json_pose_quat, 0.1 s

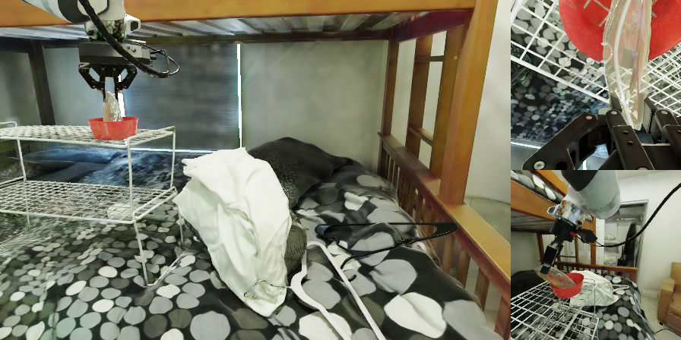R 459 486 435, 6 46 -89, -97 22 4, 24. Camera 222 -485 515, 56 77 -29, 81 -59 -1
{"arm": {"position": [0.459, 0.486, 0.435], "rotation": [0.172, -0.602, 0.762, 0.166], "gripper": 0.024}}

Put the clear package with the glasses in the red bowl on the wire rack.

{"arm": {"position": [0.456, 0.487, 0.432], "rotation": [0.174, -0.603, 0.760, 0.166], "gripper": 0.001}}
